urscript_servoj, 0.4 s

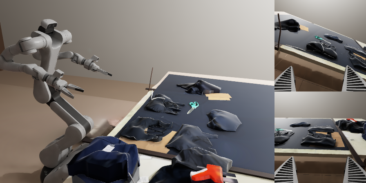R joints -144 5 10 -167 5 -24 7, 215 -263 206, 93 0 -36, 0 -100 0, 119. L joints 141 -18 -9 -167 -18 32 -12, 218 247 202, 93 -3 -36, 10 -93 34, 119. Base. Camera 1125 -1710 828, -30 89 -34, 95 31 0
servoj([-2.5067, 0.0837, 0.1685, -2.9124, 0.0906, -0.4268, 0.1297]) # right
rq_move(2) # right
servoj([2.4585, -0.3103, -0.1568, -2.9197, -0.3129, 0.5555, -0.2136]) # left
rq_move(2) # left
set_base([0.000, 0.000, 0.0000])

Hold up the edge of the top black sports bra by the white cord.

set_base([0.018, 0.005, 0.0140])
